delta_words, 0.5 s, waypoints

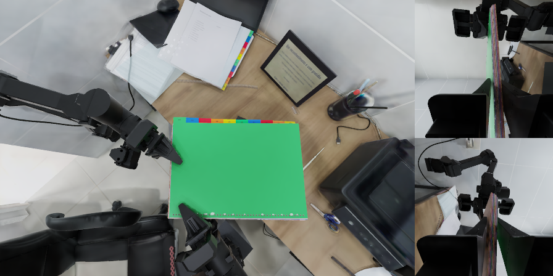R -50 439 -67, -60 -1 80, -6 -100 -6, 9. L -67 438 36, 82 1 -57, -1 100 0, 7. Camera 762, 0 98 20, 100 0 0

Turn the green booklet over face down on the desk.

R right 0 tipaway 1 open 40 L down 1 tipaway 0 close 7
